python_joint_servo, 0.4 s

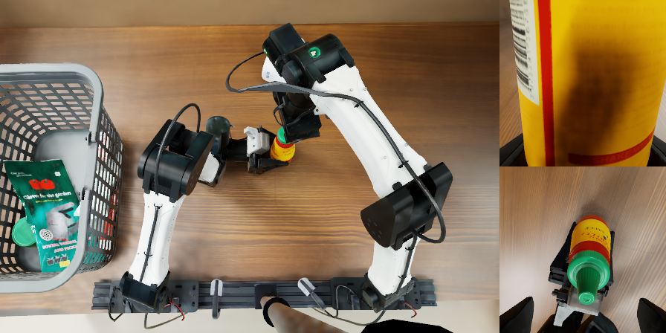R joints 29 116 117 -87 0 106, 347 -57 207, 6 3 -100, -97 -23 -6, 74. L joints -21 141 55 69 69 14, 346 -56 36, -1 -100 -9, -100 1 1, 55. Camera 27 34 908, 31 0 -95, -1 -100 0
right.servo_j([0.512, 2.027, 2.041, -1.524, 0.003, 1.854])
right.gripper.move(0.074)
left.servo_j([-0.370, 2.468, 0.965, 1.206, 1.201, 0.250])
left.gripper.move(0.055)

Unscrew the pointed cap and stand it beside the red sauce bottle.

right.servo_j([0.523, 2.099, 2.029, -1.516, 0.002, 1.863])
right.gripper.move(0.073)
left.servo_j([-0.370, 2.469, 0.965, 1.208, 1.202, 0.250])
left.gripper.move(0.047)
